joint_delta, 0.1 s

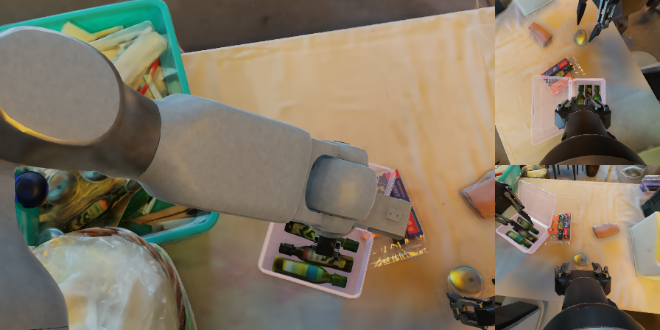R joints -145 5 59 131 83 -13 33, 264 -316 23, 43 8 -90, 17 -99 0, 73. L joints 139 91 -79 -95 -69 40 15, 360 -112 41, 6 -12 -99, -92 38 -11, 28. Camera 116 42 975, 37 -4 -93, -10 -100 0

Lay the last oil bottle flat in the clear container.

R499457481480517537507501 L522501502512513503495472
